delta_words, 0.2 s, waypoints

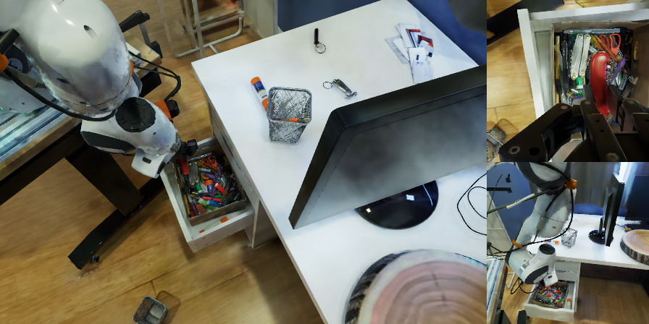R -179 799 427, 5 97 24, 94 -13 32, 20. Camera 666, 0 89 46, 100 0 0

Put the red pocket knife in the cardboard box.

R right 19 down 40 away 11 tipaway 1 ccw 1 tipright 1 close 20
